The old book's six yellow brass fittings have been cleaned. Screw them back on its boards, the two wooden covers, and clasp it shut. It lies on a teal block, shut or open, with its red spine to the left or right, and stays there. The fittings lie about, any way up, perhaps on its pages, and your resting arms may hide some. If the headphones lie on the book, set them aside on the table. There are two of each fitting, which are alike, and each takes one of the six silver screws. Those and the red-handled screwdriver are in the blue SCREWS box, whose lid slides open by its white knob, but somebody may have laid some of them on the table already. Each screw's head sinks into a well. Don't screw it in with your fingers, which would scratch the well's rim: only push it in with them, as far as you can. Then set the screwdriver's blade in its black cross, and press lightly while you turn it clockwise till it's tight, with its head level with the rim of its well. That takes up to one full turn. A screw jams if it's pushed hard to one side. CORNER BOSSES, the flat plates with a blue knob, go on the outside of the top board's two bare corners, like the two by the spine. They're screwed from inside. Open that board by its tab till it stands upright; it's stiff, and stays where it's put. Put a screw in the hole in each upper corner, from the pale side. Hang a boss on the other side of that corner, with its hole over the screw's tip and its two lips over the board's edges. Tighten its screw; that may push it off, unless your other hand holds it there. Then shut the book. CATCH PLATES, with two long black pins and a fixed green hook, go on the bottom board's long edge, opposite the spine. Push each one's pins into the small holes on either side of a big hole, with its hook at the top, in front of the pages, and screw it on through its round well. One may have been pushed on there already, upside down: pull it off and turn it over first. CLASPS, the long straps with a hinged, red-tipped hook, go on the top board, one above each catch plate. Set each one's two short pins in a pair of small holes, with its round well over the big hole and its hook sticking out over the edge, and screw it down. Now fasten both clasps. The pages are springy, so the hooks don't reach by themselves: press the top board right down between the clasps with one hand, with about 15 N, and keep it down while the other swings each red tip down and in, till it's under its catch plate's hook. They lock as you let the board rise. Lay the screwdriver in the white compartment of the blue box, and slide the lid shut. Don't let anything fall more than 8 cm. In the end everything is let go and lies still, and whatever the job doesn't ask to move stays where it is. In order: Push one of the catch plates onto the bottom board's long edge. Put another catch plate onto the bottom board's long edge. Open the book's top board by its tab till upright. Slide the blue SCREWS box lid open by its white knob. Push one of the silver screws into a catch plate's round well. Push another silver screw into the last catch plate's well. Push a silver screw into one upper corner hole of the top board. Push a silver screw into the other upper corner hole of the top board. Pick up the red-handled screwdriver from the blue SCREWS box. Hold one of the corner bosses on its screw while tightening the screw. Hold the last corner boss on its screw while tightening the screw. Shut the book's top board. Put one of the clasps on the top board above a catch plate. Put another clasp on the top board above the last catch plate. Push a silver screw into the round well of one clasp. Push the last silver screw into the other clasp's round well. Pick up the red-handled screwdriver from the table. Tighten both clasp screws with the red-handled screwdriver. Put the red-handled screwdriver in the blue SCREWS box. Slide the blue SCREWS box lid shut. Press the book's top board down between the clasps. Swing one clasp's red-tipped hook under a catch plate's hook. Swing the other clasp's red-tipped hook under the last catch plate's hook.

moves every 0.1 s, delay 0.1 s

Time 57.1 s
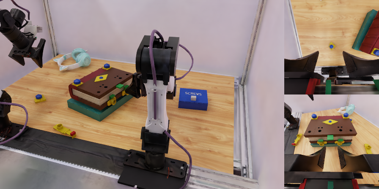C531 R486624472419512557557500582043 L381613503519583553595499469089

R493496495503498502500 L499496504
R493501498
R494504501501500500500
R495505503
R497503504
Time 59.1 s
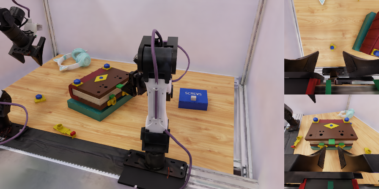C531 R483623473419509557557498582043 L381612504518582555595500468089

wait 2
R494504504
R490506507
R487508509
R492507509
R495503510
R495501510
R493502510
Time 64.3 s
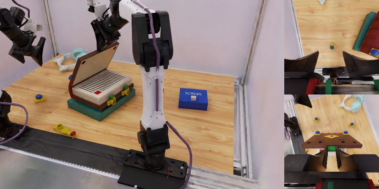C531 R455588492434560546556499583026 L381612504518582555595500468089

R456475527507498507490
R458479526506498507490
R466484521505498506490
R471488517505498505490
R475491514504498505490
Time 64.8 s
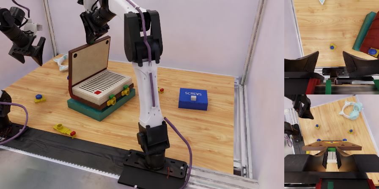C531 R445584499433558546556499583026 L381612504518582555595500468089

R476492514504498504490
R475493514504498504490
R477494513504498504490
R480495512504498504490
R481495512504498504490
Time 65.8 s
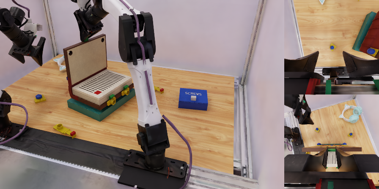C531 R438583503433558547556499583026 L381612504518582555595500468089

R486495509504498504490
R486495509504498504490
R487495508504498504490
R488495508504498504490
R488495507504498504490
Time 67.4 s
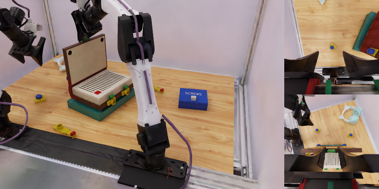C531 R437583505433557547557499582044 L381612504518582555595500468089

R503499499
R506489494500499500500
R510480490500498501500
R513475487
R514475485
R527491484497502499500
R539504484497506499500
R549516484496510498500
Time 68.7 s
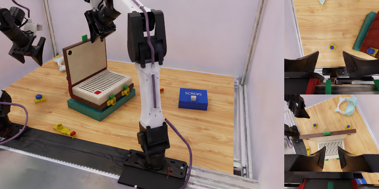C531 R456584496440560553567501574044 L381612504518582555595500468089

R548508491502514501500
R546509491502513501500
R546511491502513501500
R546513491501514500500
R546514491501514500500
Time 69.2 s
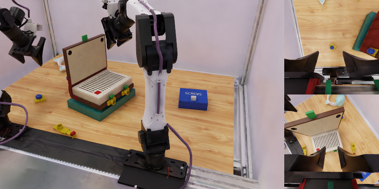C531 R473589492450560562578501562044 L381612504518582555595500468089

R546515490501514500500
R546517489501513500500
R545517489501513500500
R544517490501513499500
R544518490501513499500
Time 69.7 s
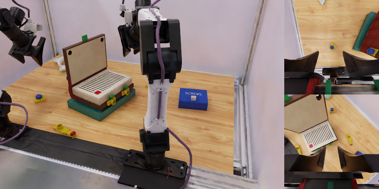C531 R490596488461561569588501548044 L381612504518582555595500468089

R543519490500512499500
R544521489500512499500
R544522489500512499500
R541522488501511499500
R540522488501510499500
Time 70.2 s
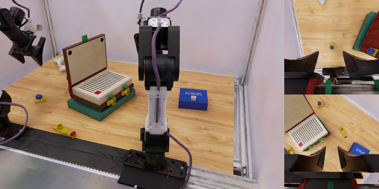C531 R506603485474562574595501532044 L381612504518582555595500468089

R540521489501510499500
R539521490501509499500
R539522490501509499500
R538524490501509499500
R536524490501508499500
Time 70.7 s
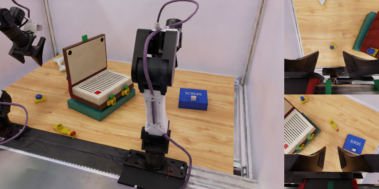C531 R521611482486563577599501517044 L381612504518582555595500468089

R536524491500508500500
R536525491500508500500
R537527492500508500500
R537532491499508500500
R537534491499508500500
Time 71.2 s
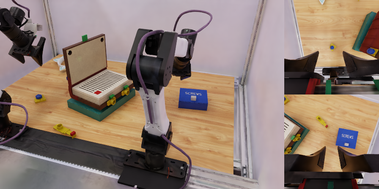C531 R538620478500563577600501499044 L381612504518582555595500468089

R536531492499507499500
R533527493500506499500
R528523494500505499500
R523521494500504499500
R518518494500503499500
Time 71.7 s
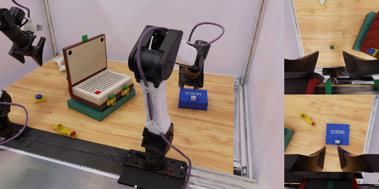C531 R550628477510564576599500487044 L381612504518582555595500468089

R515517494499502499500
R512516493499502499500
R510515493
R507514492498501500500
R504513495
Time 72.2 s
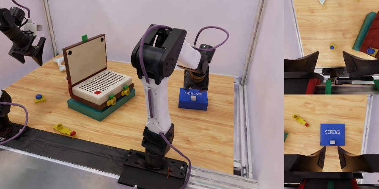C531 R556631476514563576598499482044 L381612504518582555595500468089

R502513498
R502513501499500500500
R502512502
R501508501
R500507499
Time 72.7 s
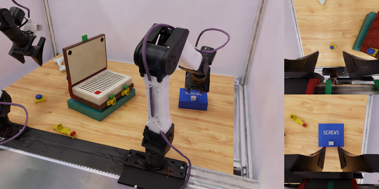C531 R557633478515563576598499482044 L381612504518582555595500468089

R500506497
R500507496
R499507496
R499507496
R498508496
R499507496
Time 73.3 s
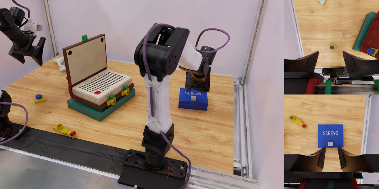C531 R557633478515563576598498482044 L381612504518582555595500468089

R498506496
R499503498
hold
hold
hold
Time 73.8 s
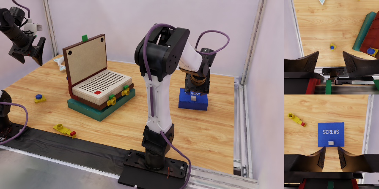C531 R557634477515564576598499482044 L381612504518582555595500468089

R500506504
R499510507
R499514508500500499500
R498510507
R499506508
R501502509
R502504509
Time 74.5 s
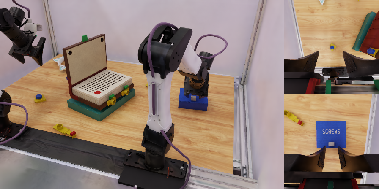C531 R557639479515565575598498482044 L381612504518582555595500468089

R501506508
R500506508
R500505507
R499503506
R499500504
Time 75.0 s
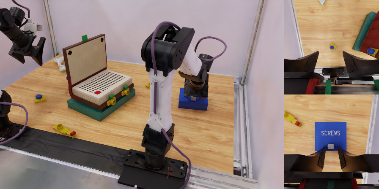C531 R558642481515565575598497482044 L381612504518582555595500468089

R499499503
R498499503
R498499503
R498499503
R499499502
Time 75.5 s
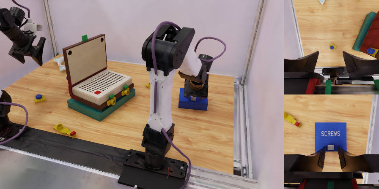C531 R557642481515564575598497482044 L381612504518582555595500468089

hold
hold
hold
R500500500500500500460
R500499500500500500460
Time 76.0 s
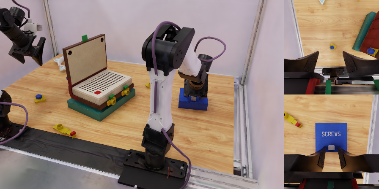C531 R557642481515564575598498482031 L381612504518582555595500468089

R500499501500500500469
R501499500500500499479
R501499500500500499479
R501499500500500499479
R504496513502500499490
R508493525503500498490
R509493533
R509494535502500499490
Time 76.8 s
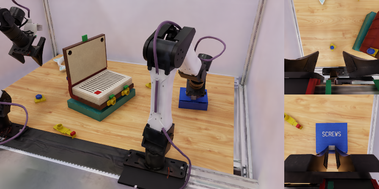C531 R558642486515563576598498482022 L381612504518582555595500468089

R508495532
R507495531500501500490
R507495530
R508495530
R506495520
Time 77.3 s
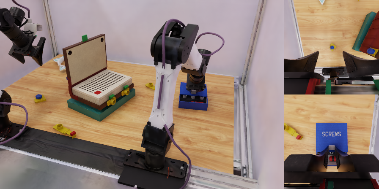C531 R560642498515563576598498483022 L381612504518582555595500468089

R506495518
R505496516
R506495518
R505495515
R504497511
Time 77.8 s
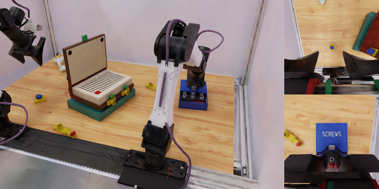C531 R561642504514563576598499483022 L381612504518582555595500468089

R504498510
R504499511
R504500511
R504501511
R503501508
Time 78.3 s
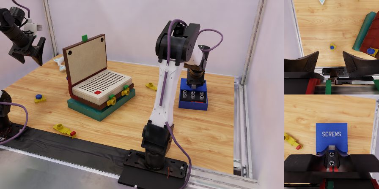C531 R561642507514563577598499483022 L381612504518582555595500468089

R503502506
R502501503
R502501503
R502501503
R502501503
R502501503
R502501502
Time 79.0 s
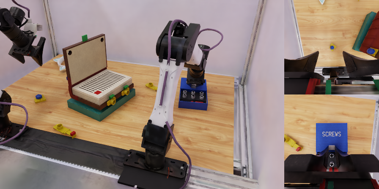C531 R562642508515563576598499482022 L381612504518582555595500468089

R502501502
hold
hold
hold
R501501500499500499519
R501501500499500500519
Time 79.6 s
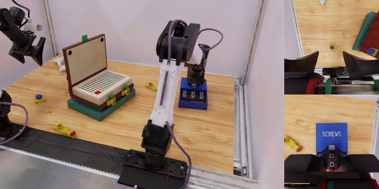C531 R562642509515563576598499482022 L381612504518582555595500468089

R501501500500500500518
R500498500
R498498499
R499498498
R499498498
R499484498
R498468498502500500500
R498458498
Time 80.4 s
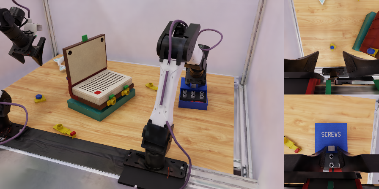C531 R562643509516564575598499481039 L381612504518582555595500468089

R498447499503499499500
R498452487503499499500
R496466471
R493482456499499501500
R491496449499498502500
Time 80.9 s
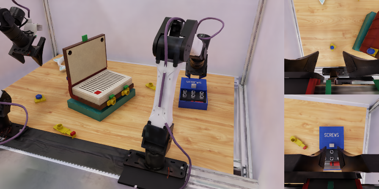C531 R561630506516562576598498481039 L381612504518582555595500468089

R493502451500499501500
R493503458
R494498475503498499500
R497494483504498499500
R499493486504498499500
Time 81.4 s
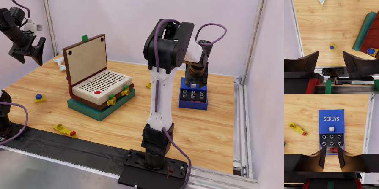C531 R558632489516565574598499481039 L381612504518582555595500468089

R498496484503498499500
R498496485503499499500
R498496487503499499500
R498496489503499499500
R499496490503499499500
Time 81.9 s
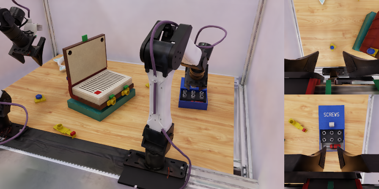C531 R557633484516565574598499480039 L381612504518582555595500468089

R499495490503499499500
R499495490503499499500
R500495493503499499500
R500495495503498500500
R500496498503498500500
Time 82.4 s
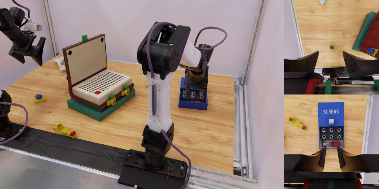C531 R557633481516565574598498480039 L381612504518582555595500468089

R500496498503498500500
R500496498
R500496498
R500496498
R500496500
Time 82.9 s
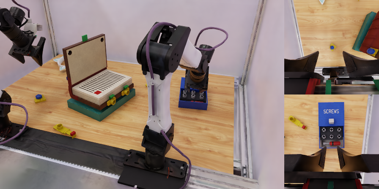C531 R557633480515564575598499481039 L381612504518582555595500468089

R500497501
hold
hold
hold
hold
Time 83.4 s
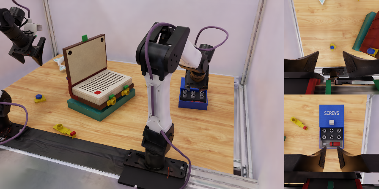C531 R557631481515563576598499482039 L381612504518582555595500468089

R498501504494494498485
R497501509489488495485
R498502510485484493489
R499503510482482492500
R496508505480480492500
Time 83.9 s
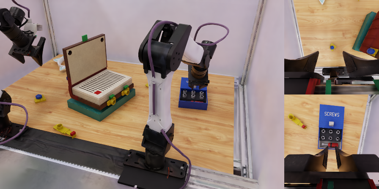C531 R559630484512568573599491492025 L381612504518582555595500468089

R495511502478480491500
R496511500478480491500
R496511499477480491500
R496510499477480491500
R496509498477480491500
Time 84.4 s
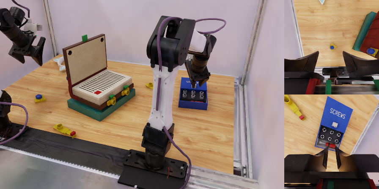C531 R559630487504580560597482518025 L381612504518582555595500468089

R495509497477480491500
R495509496476480491500
R496509495476479491500
R496509495476479491500
R496510493475479491500
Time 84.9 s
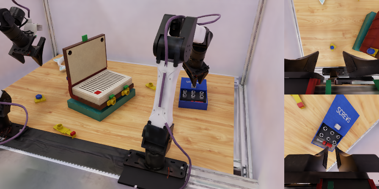C531 R559631491501590544587477545025 L381612504518582555595500468089

R497509493475480490500
R497509493475480490500
R497508492475480490500
R498508491475479490500
R499508490475479490500
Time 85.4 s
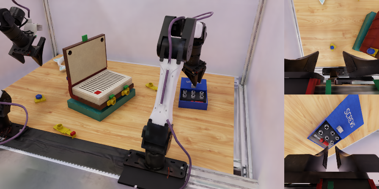C531 R560632493503596527572479566025 L381612504518582555595500468089

R500508490475479490500
R500508490475479490500
R501509491475479490500
R501509490474479489500
R502510487479485492500
